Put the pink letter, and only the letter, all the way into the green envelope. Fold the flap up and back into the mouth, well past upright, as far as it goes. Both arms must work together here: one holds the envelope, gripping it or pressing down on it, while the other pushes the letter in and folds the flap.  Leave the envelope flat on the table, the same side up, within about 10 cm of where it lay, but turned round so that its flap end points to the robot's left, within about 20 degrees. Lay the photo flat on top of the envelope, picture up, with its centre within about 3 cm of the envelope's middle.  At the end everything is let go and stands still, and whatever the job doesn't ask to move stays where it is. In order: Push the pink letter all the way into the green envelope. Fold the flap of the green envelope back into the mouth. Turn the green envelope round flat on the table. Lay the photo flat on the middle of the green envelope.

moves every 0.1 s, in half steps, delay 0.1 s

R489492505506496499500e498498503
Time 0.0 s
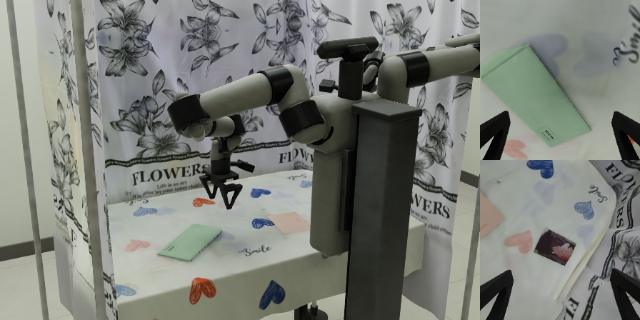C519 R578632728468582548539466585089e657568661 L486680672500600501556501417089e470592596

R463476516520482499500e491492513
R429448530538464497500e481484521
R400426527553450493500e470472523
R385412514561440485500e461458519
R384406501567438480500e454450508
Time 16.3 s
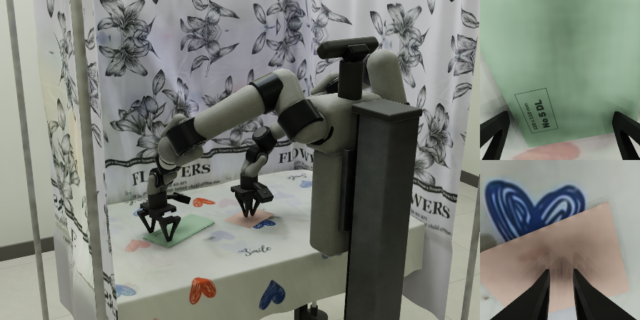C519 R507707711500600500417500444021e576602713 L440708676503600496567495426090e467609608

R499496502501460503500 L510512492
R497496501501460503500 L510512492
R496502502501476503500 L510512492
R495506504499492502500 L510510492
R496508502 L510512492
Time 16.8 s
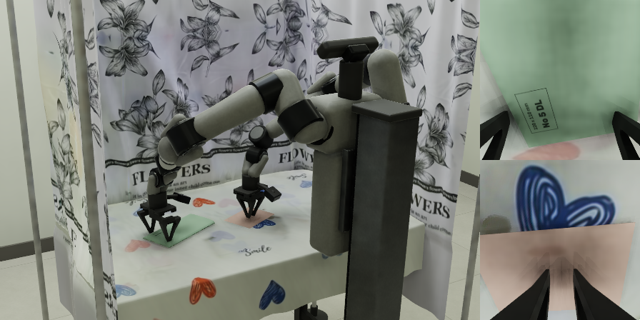C519 R508707712500600501435500424021e574602712 L440708676503600496567495426090e467609608

R498508499 L510512492
R496508495 L510512492
R497506498 L510512492
R498504499 L510512492
R501506496 L510512492
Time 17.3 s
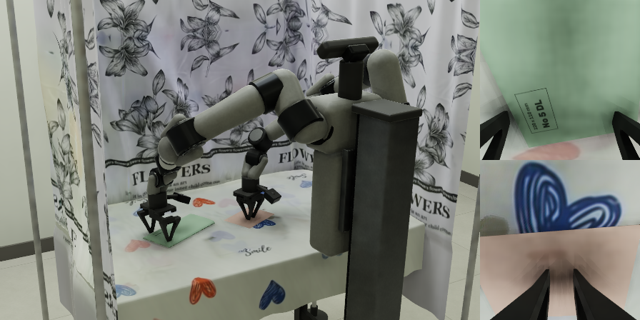C519 R508709712500600501435500424021e573603712 L440708676503600496567495426090e467609608

R501504498 L510512492
R501504498 L510512492
R503504499 L510512492
R501504498 L510512492
R503504499 L510512492
R501504498 L510512492
R502504497 L510512492
R502504497 L510510492
R497506498500514500500 L514512493497512498500
R493506500500528500500 L521512495497524498500
R491506499500536500500 L524512492497532498500
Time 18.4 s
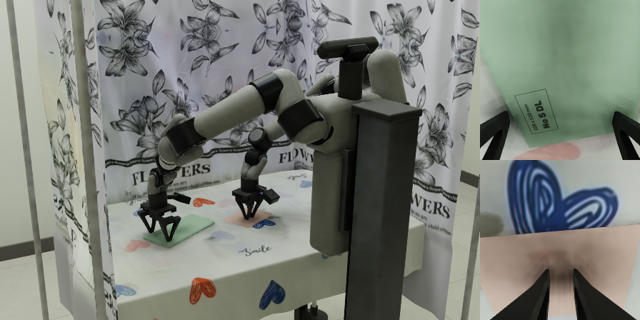C519 R506709712499600501431500428021e573603712 L440708676503600496564495423090e467609608

R491506496497536501500 L524514490497532498500
R498506499497522501500 L519514486495520497500
R500506500498518499500 L518514483495518497500
R498506499498522499500 L521514483495520497500
R497506501498524499500 L521514483494520498500
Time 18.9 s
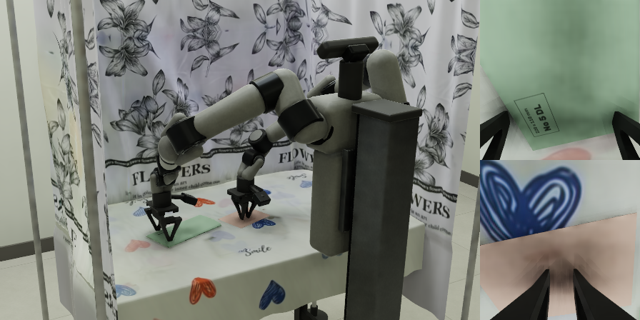C519 R503709712498600502417499445021e574605712 L442708677502600497548496412090e467608608

R498506499498514499500 L520516482494522498500
R500506500498506499500 L521514480494524498500
R498506499 L521514480494522498500
R502506501 L515516478494512498500
R506506499 L512516479495504497500
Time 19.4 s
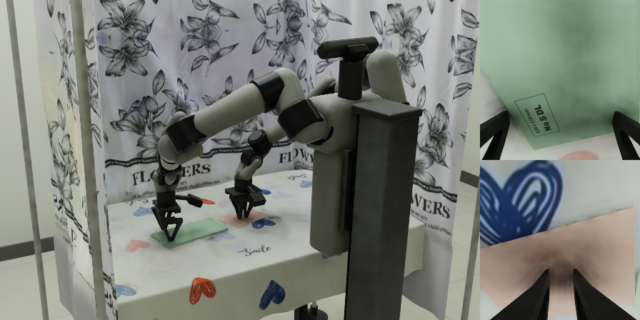C519 R502709713498600501412499452021e574606712 L445708678500600496533496406090e468607607

R506506499 L511514481495502497500
R506506499 L511514481495502497500
R506506499 L509514480494502498500
R507506497 L511516481494502498500
R506506499 L511516481494502498500
R506506499 L511516481495502497500
R512506496498514499500 L504504491495502497500
R519506493498526499500 L500494500495502497500
R524506490497532498500 L491486496494484498500
R529506496498532496500 L484480494497468498500
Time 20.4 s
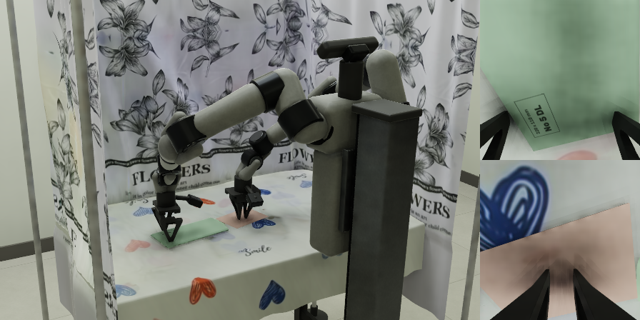C519 R502709711497600501408498462021e575606713 L445708677502600494533494406090e467607607

R522506500499532497500 L478486493498460499500
R513506502499532497500 L477492494499460502500
R511506502499520497500 L488504489497476501500
R510506499498506499500 L501510491498492499500
R510506499 L508512491
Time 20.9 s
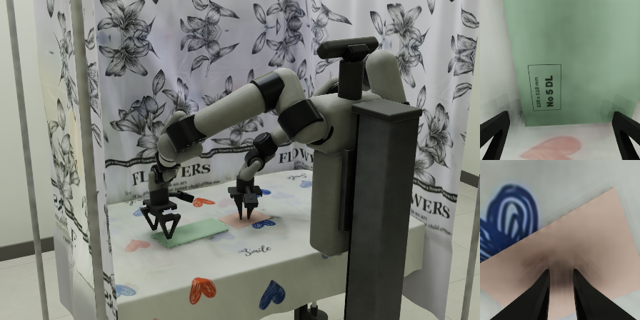C519 R503709711498600502402498482021e578606714 L441706675503600493557493418090e467607607

R510506499 L509510490
R509506501 L508504488
R509506501 L508504484
R509506501 L506508484
R508506498 L503510488
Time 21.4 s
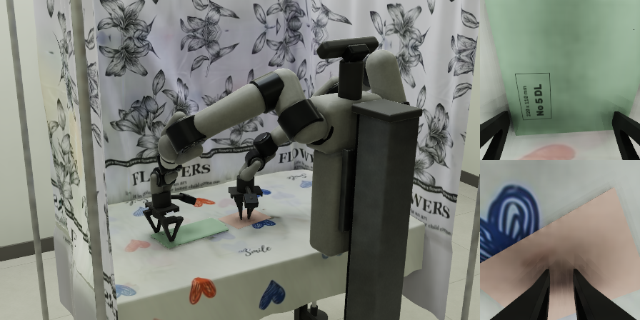C519 R503709711498600502402498482021e578606714 L443708674504600494557493418090e467607607

R508506498 L506512492
R507506500 L506512492
R507506500 L508514491
R508506498 L507512490
R507506497 L507512490
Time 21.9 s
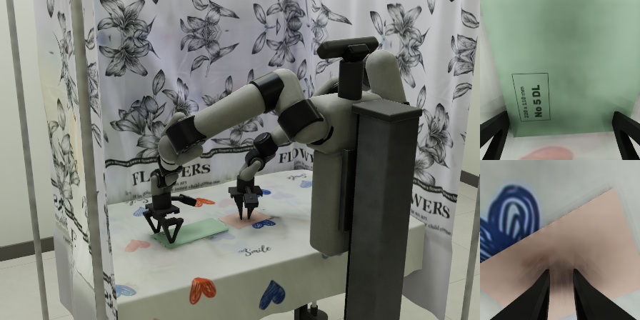C519 R503709711498600502402498482021e578606714 L443708674504600494558493418090e467608606

R507506500 L508512491
R507506500 L507512490
R507506497 L507512490
R507504497 L507512490
R507506497 L507512490
R507506500 L507512490
R509506501499504494500 L507512490
R511508502500506493500 L507512490
R508508503500516493500 L508512491
R507508507499526494500 L508512491
R507508504499518497500 L507512490
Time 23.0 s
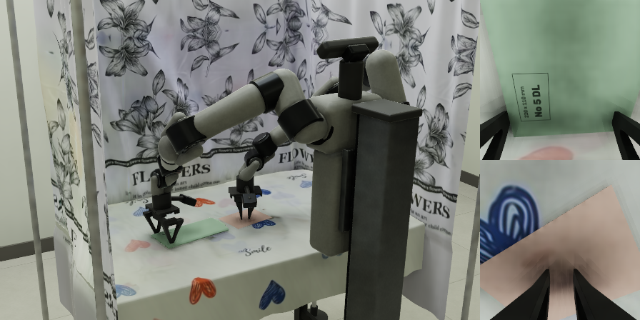C519 R504709712500600502401501489021e578606714 L443708674503600494558493418090e467608606

R507508500498506499500 L507512490
R508508498 L507512490
R508508498 L507512490
R507508500 L507512490
R508508498 L507512490
R509508501 L507512490
R507506500 L507512490
R504500501 L507512490
R500494500 L507512490
R500482500499502497540 L507512490
R502472501501502498540 L507512490
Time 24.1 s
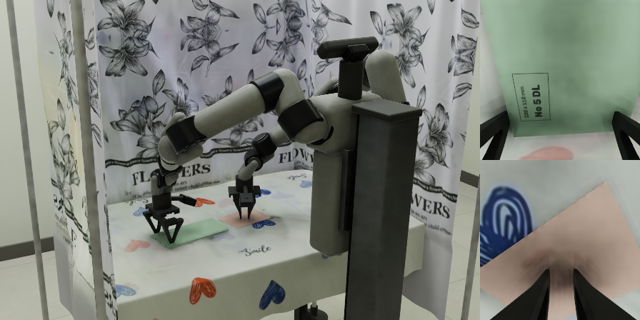C519 R503709712501600501400501494028e577606714 L443708674503600494558493418090e467608606

R499468504500488500540 L507512490
R496468509503474499535 L507512490
R496472509504466498524 L508512491
R491474513506466499510 L508512491
R487476508504466498500 L507512490
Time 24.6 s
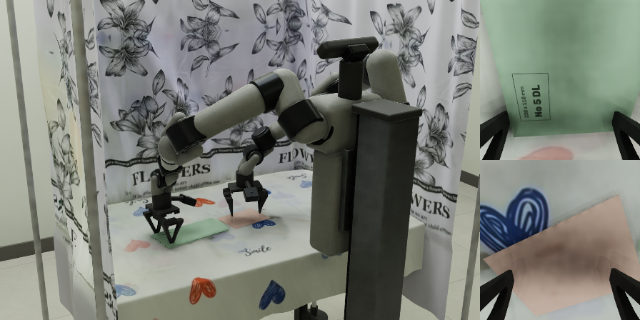C519 R504704711503600500403503477089e577603714 L443708674503600494558493419090e467608606

R482478502504466498500 L507512490
R476480500504466501500 L507512490
R476484500504468501500 L507512490
R479488503503478502500 L507512490
R477488502502482501500 L507512490
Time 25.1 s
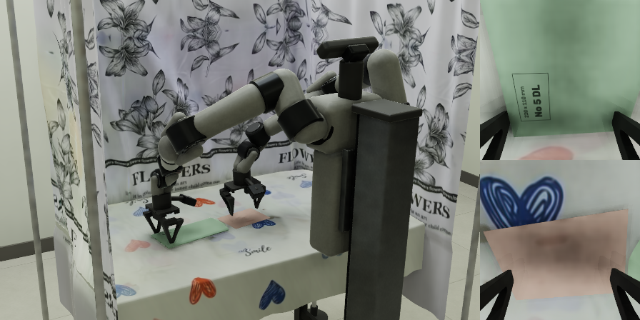C519 R503702710506600503413507451089e573602712 L443708674503600494558493419090e467608606

R477490499502480501500 L507512490
R473492497501478503500 L507512490
R477492494501484503500 L507512490
R484492499501494503500 L507512490
R491494499 L507512490
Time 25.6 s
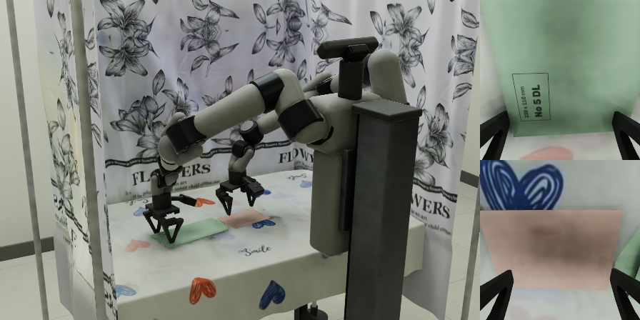C519 R499701710506600505421508440089e569602710 L443708674503600494558493419090e467608606

R492494502 L507512490
R492494502 L507512490
R493494500 L507512490
R496496499 L507512490
L507512490
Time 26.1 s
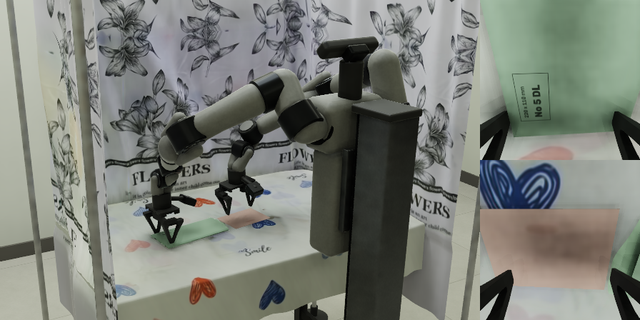C519 R499701710506600504421507439089e569602710 L443708674503600494558493419090e467608606

L507512490
R488516497491500513500 L507512490
R478532493483500525500 L507512490
R492540494486500517500 L507512490
R512540503494502501500 L507512490
R509528504 L507512490
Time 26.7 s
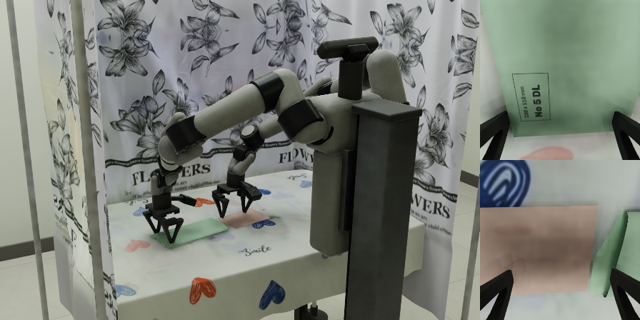C519 R495705708494600497422493438089e570606711 L443708674503600494558493419090e467608606

R506522502 L507512490
R503516492 L507512490
R506512494 L507512490
R511508502 L507512490
R514508507 L507512490
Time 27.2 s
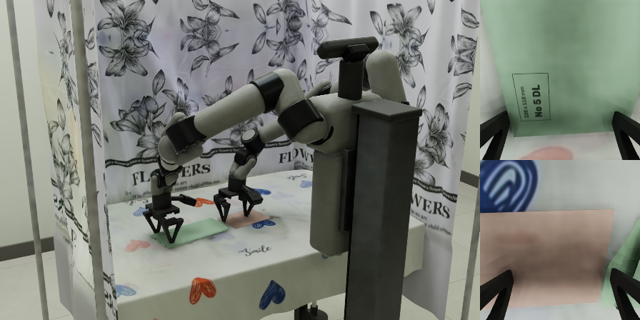C519 R495708709494600497421494439089e569608710 L443708674503600494558493419090e467608606

R515508513 L507512490
R519508518 L507512490
R513500516 L507512490
R510494517 L505512489
R508488513 L505512489
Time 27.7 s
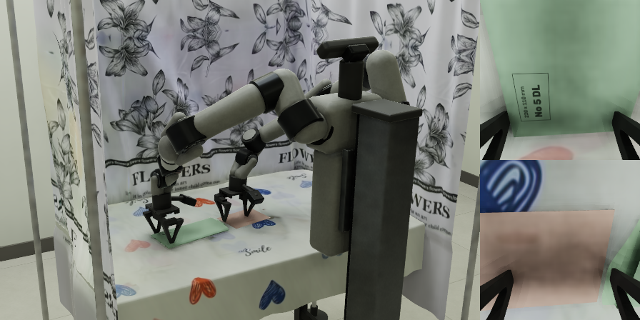C519 R496708710493600496422492438089e570607710 L443708674503600494558493419090e467608606

R509482508 L507512490
R509476508512502486500 L507512490
R506472506520502475500 L507512490
R502482504515500481500 L507512490
R496492495503498495500 L507512490
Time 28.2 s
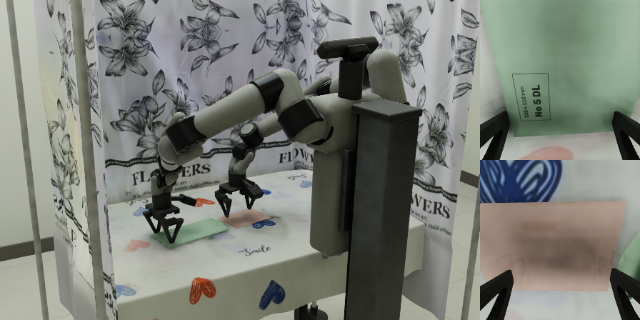C519 R497704712503600503421504438089e569605710 L443708674503600494558493419090e467608606

R505502503 L507512490
R510502507 L508512488
R511502505 L505512489
R510502507 L507512490
R507502504 L507512490
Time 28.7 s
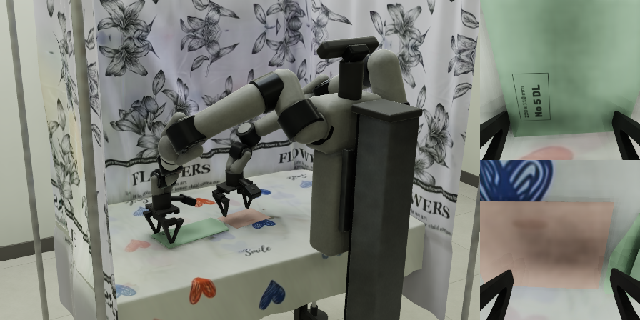C519 R497703711504600504422505438089e567604709 L443708674503600494558493419090e467608606

L507512490
L507512490
L507512490
L508512488
L507512490
L507512490
R499510494492502512500 L507512490
R496520488483500522500 L508512488
R498526492486500517500 L507512490
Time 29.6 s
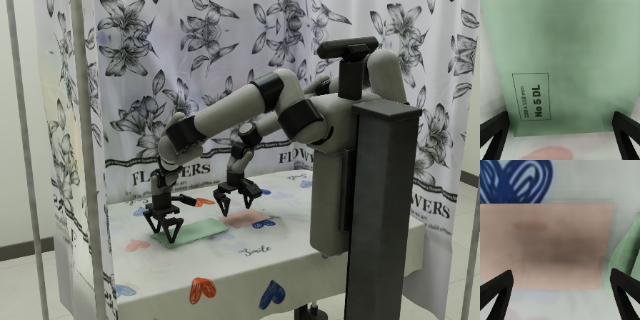C519 R496703711499600501421500439089e568604710 L443708674503600494558493419090e467608606

R503530495494500506500 L507512490
R499522494 L507512490
R497518491 L508512488
R495512487 L508512488
R496510488 L507512490
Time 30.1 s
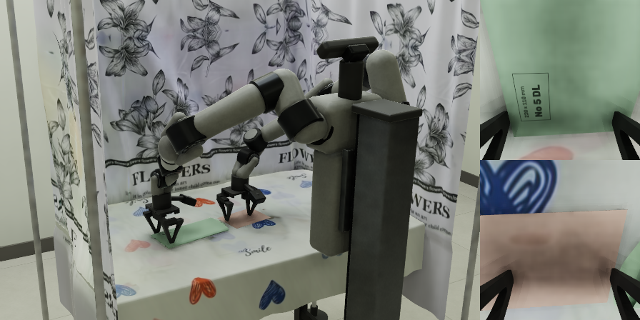C519 R498708711495600497421495439089e571607711 L443708674503600494558494419090e467608606

R501508498 L507512490
R505508503 L507512490
R509508511 L507512490
R510508517 L507512490
R506500516 L507512490
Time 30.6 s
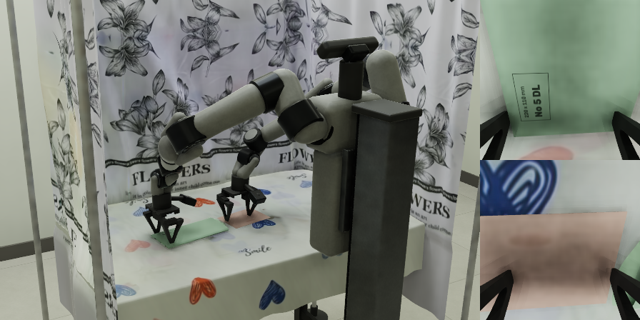C519 R498708711494600496422493438089e571607711 L443708674503600494558494419090e467608606

R503494514 L507512490
R500486507 L507512490
R499480502 L508512488
R498472496509500490500 L507512490
R495466487518498476500 L507512490
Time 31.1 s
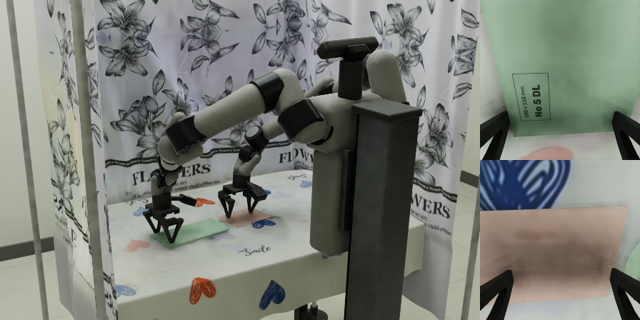C519 R499706714496600498421495439089e571606711 L443708674503600494558494419090e467608606

R488476485513498485500 L507512490
R483488482 L507512490
R494500494 L507512490
L508512491
L507512490
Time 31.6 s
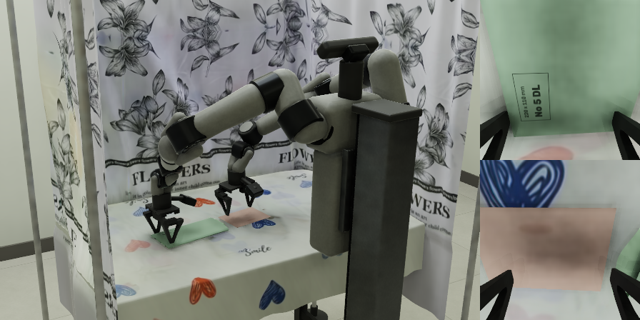C519 R498702712505600505421507438089e568603710 L443708674503600494558494419090e467608606

L507512490
L507512490
L508512488
R494510498 L508512488
R491522496 L507512490
R492530494 L508512491
R491530484 L507512490
R494522491 L507512490
R496516495 L507512490
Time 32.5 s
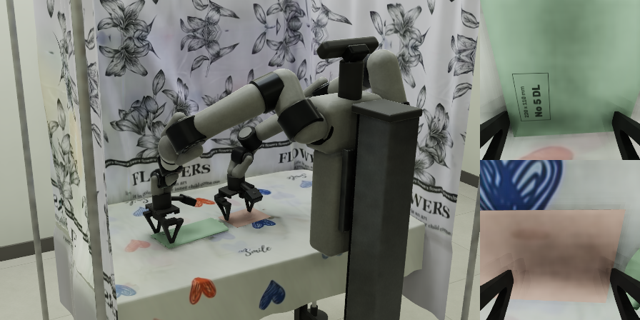C519 R498708713505600505421507440089e567606709 L443708674503600494558494419090e467608606

R501512498 L508512488
R509510501 L506512487
R516510506497500501500 L507512490
R517512507 L507512490
R517514507500500500500 L507512490
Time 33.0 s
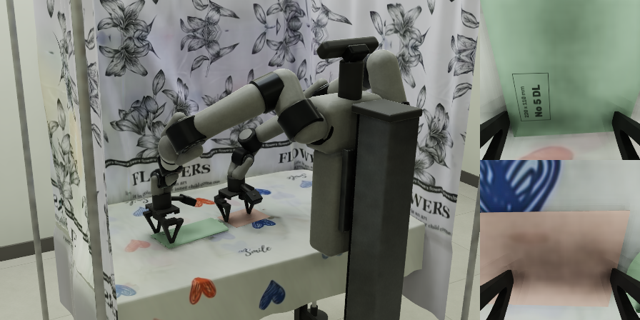C519 R498709713503600504420504440089e567607709 L443708674503600494558494419090e467608606

R513512502500498500500 L507512490
R513514502500498500495 L507512490
R512514501498498499495 L508512488
R513516502498498499495 L507512490
R515514503499498497495 L507512490
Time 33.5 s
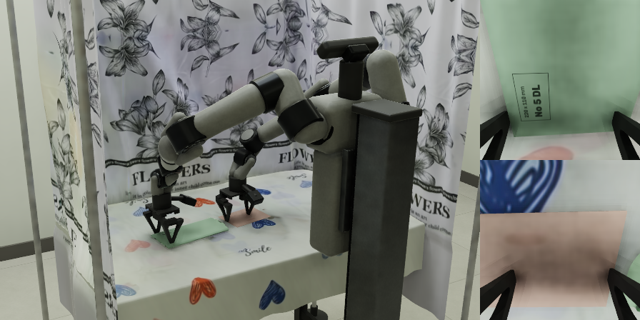C519 R498709713500600502421501439084e568607710 L443708674503600494558494419090e467608606

R515514503499500497495 L507512490
R515514503498500499495 L508512488
R513510502496500502495 L508512488
R513508502495500504495 L507512490
R501506488495500504495 L507512490
